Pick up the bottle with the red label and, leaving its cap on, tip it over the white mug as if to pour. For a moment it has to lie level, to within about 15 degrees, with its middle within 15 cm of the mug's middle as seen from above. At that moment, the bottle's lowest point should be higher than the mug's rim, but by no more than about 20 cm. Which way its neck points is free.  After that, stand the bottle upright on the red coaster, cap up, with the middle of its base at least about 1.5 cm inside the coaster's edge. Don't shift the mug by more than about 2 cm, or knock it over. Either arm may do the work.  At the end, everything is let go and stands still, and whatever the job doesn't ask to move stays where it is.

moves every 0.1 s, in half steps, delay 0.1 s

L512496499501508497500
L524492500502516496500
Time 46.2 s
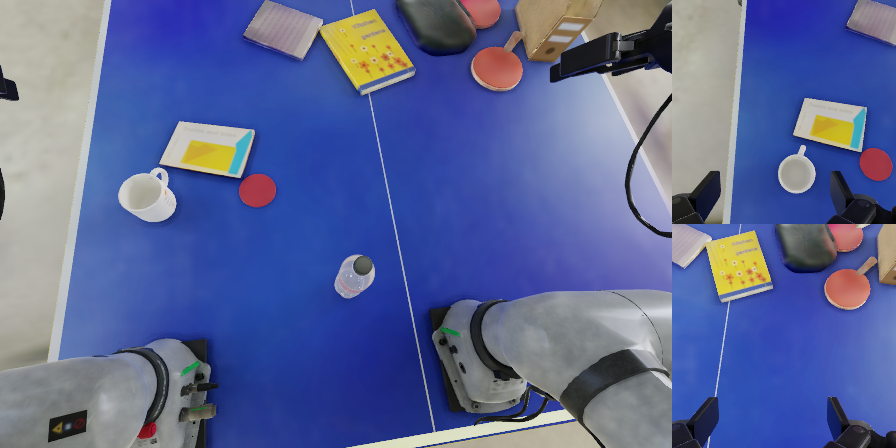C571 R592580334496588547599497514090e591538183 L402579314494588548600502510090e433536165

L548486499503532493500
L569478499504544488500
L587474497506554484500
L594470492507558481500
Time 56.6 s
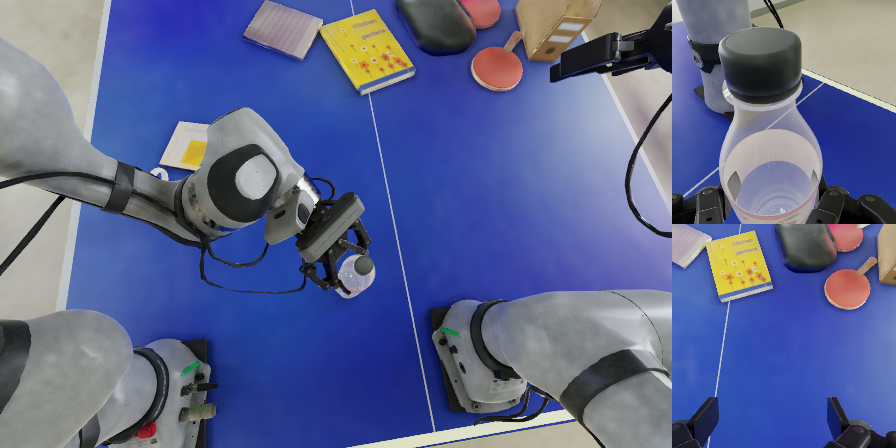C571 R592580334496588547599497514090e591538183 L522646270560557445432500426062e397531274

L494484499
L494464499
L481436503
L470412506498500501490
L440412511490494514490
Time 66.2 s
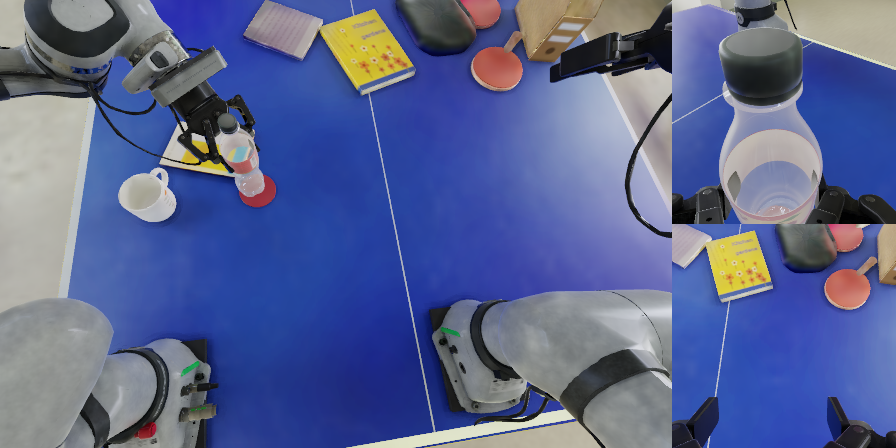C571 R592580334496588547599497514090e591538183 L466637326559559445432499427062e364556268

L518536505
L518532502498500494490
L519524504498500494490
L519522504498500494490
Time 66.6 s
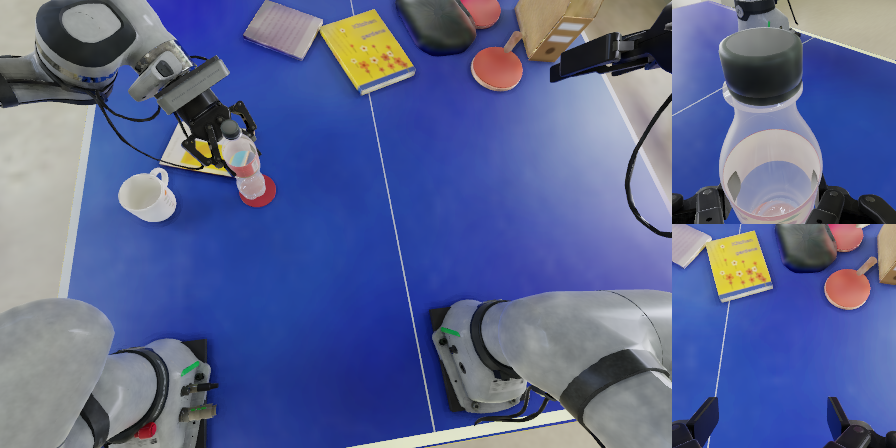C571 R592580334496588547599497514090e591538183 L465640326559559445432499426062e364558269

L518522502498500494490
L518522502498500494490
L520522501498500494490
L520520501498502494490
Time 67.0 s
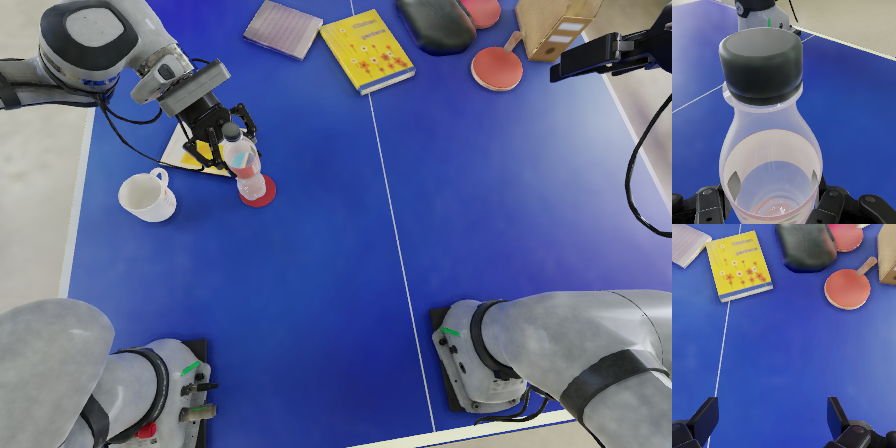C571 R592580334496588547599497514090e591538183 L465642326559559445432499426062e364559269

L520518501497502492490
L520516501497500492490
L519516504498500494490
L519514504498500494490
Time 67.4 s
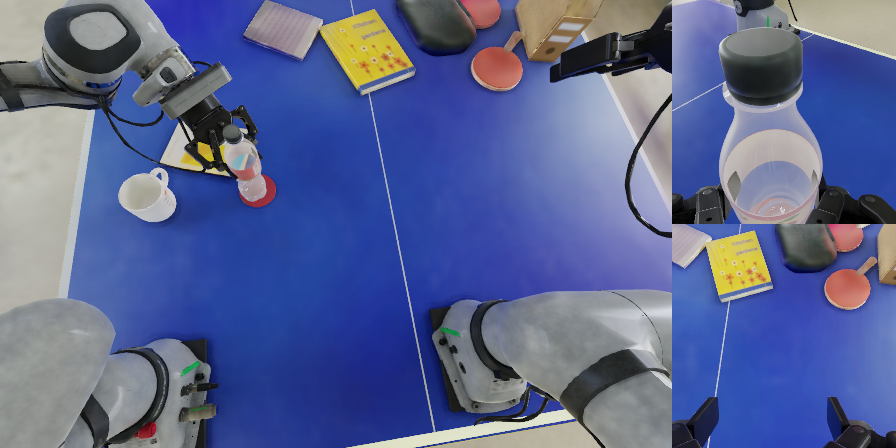C571 R592580334496588547599497514090e591538183 L466643326559559445432499427062e364559270

L519512504498500494490
L518512502498500494490
L518512502498500494490
L518510502497500495490
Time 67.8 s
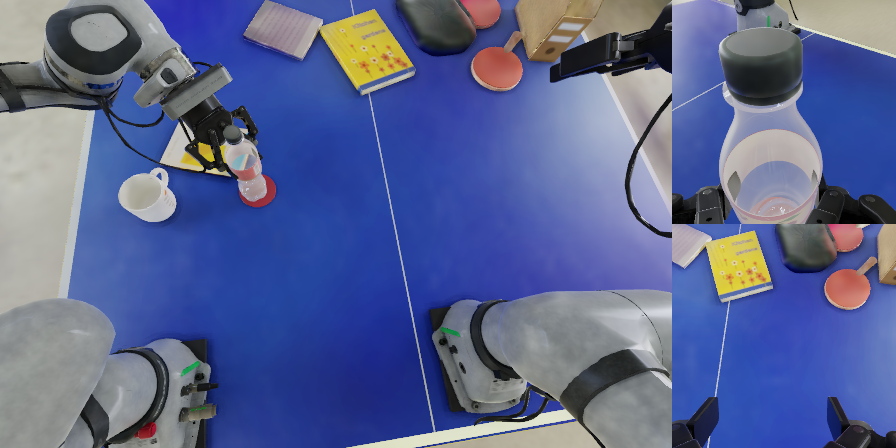C571 R592580334496588547599497514090e591538183 L466644326559559445432500427062e363560270

L516506502497500495490
L509502503
L502498506
L497496507
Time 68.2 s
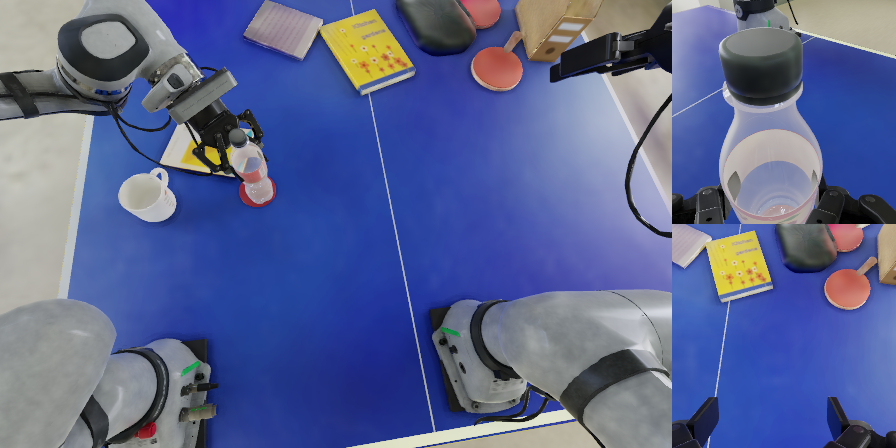C571 R592580334496588547599497514090e591538183 L469645326561557444432501427062e363564271

L495496503
L494496499
L495496496
L495496496
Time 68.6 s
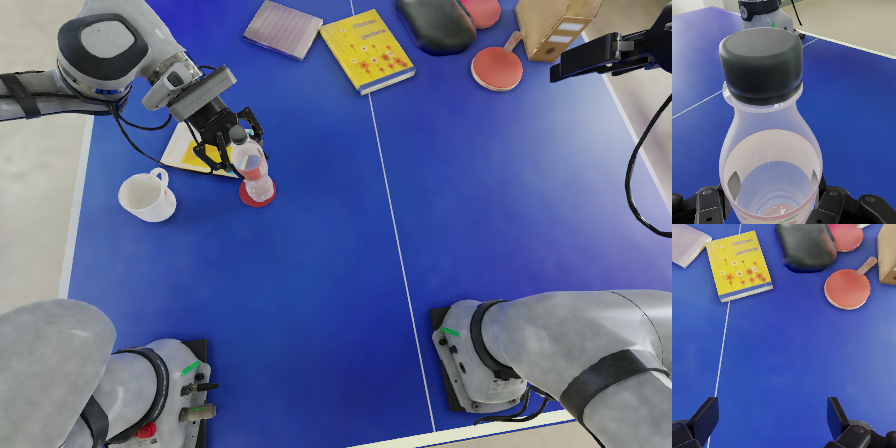C571 R592580334496588547599497514090e591538183 L469645327561556445433501426062e362565272

L495496496
L494498494
L495498496
L495500496
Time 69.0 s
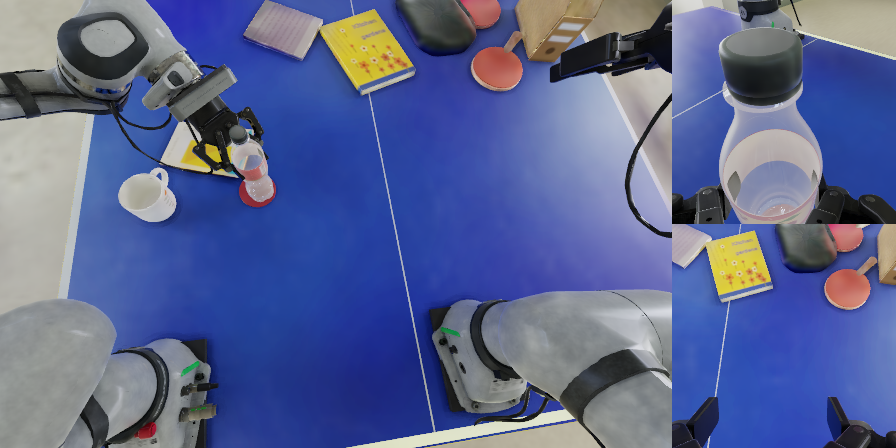C571 R592580334496588547599497514090e591538183 L469644326561557444432500427062e363565272

L494500499
L494502499
L494502499
L494502499
L497502499
hold
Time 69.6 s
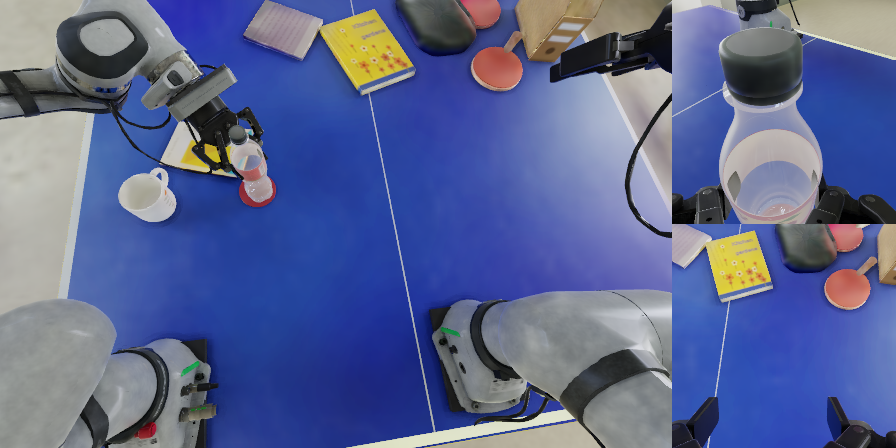C571 R592580334496588547599497514090e591538183 L468644326560557444432500427062e363564271

hold
hold
hold
hold
L501502497499500498528
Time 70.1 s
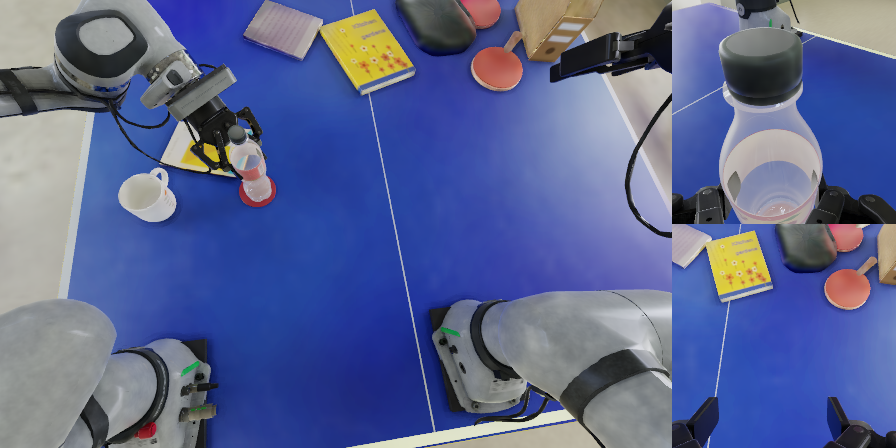C571 R592580334496588547599497514090e591538183 L468644326560558444432500427062e363564271

L501504497499500498528
L502504499499500498528
L503504498499500498522
L503502498501500497510
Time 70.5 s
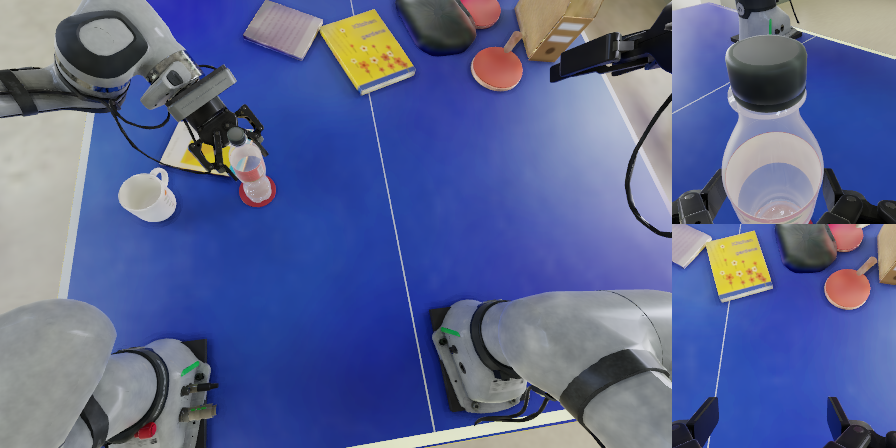C571 R592580334496588547599497514090e591538183 L468645326560558444432499427090e363564271

L502502499
L494496506
L489488512
L473472528
L457456541
L443432555
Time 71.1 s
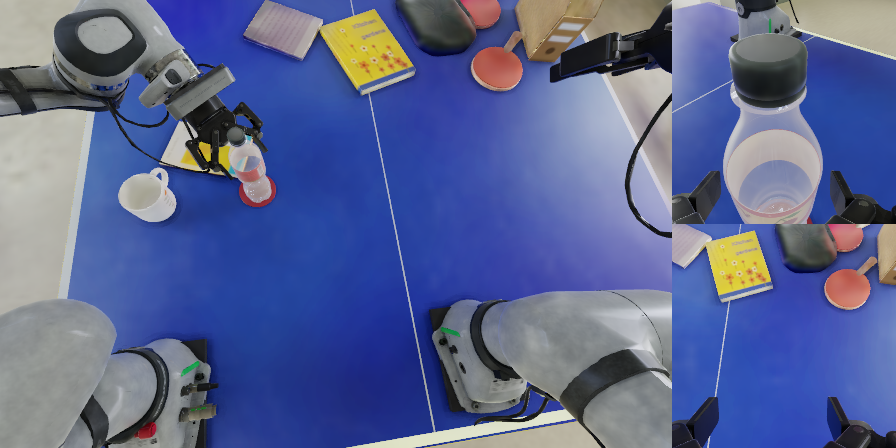C571 R592580334496588547599497514090e591538183 L465643328559558444432499427090e363563272

L434414566
L439408563
L443410558
L457426543
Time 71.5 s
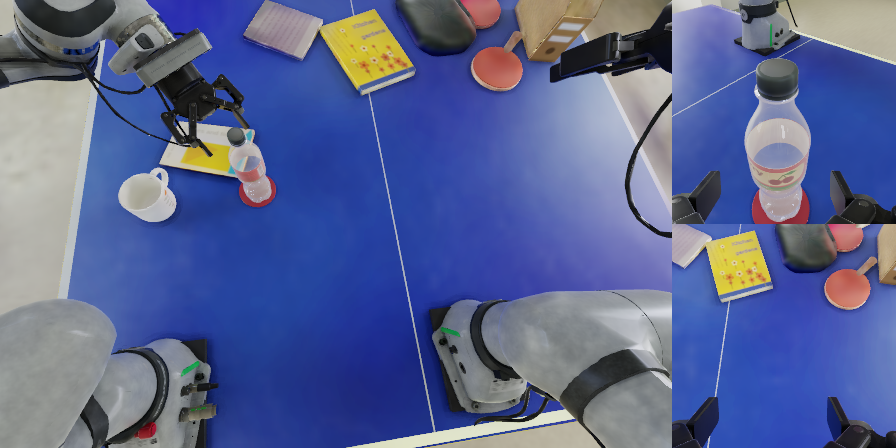C571 R592580334496588547599497514090e591538183 L456633337559558444432499427090e363562272

L469438533
L483460521
L493474512
L500484507
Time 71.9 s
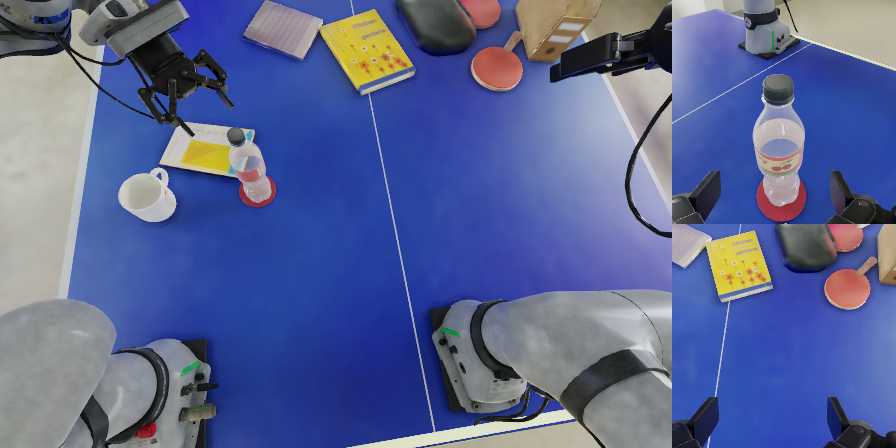C571 R592580334496588547599497514090e591538183 L452627340559558445432499426090e364561272

L503486505
L503486505
L502486506
L499490506
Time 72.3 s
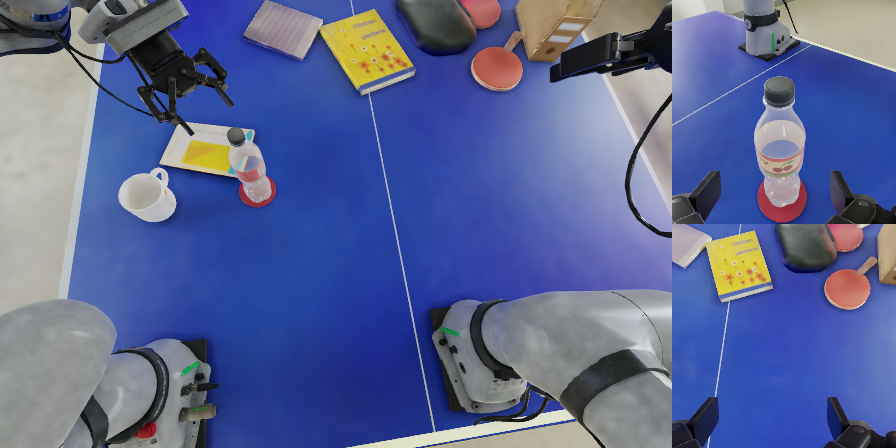C571 R592580334496588547599497514090e591538183 L452626340560558444432500427090e364561272

L498494504
hold
hold
hold
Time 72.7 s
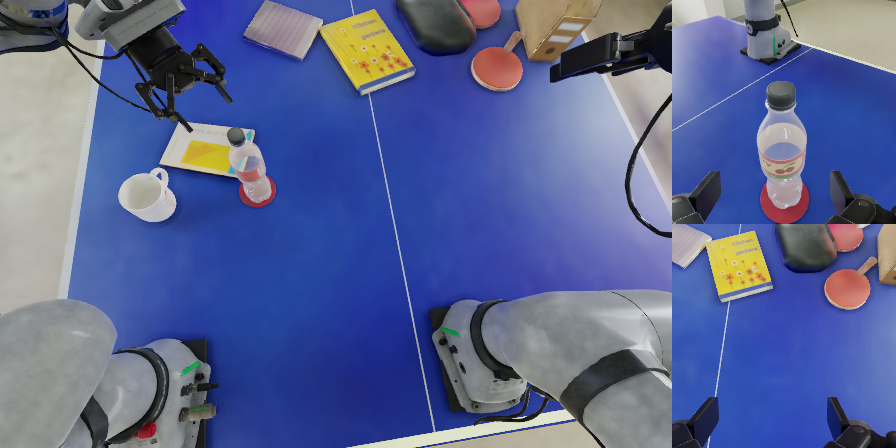C571 R592580334496588547599497514090e591538183 L452625341561557444432501427090e364561272

hold
hold
hold
hold
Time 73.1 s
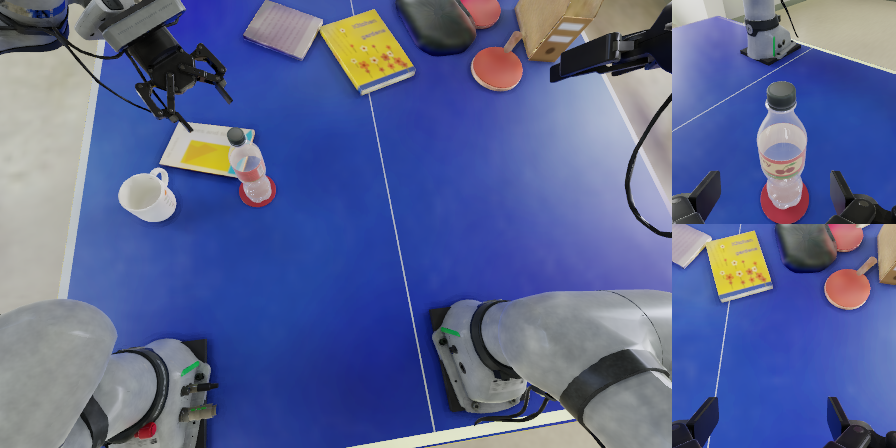C571 R592580334496588547599497514090e591538183 L452625341561557444432501427090e364561272

hold
hold
hold
hold
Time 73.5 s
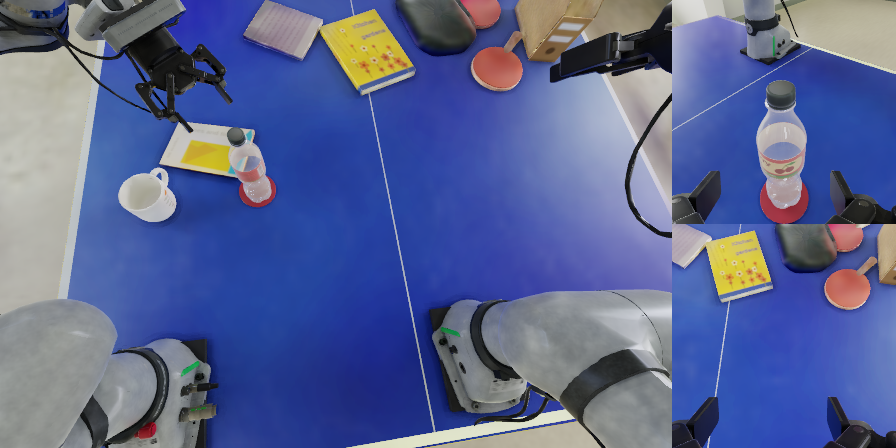C571 R592580334496588547599497514090e591538183 L452625341560557444432500427090e364561272

hold
hold
hold
hold
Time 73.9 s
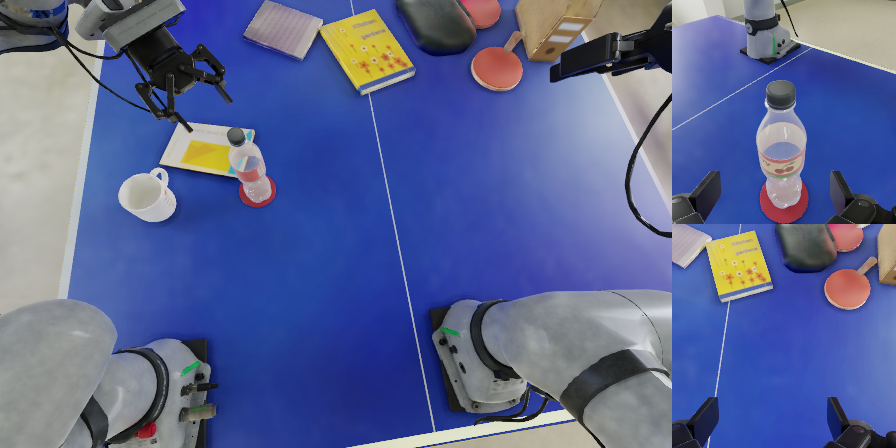C571 R592580334496588547599497514090e591538183 L452625341560557444432500427090e364561272

done
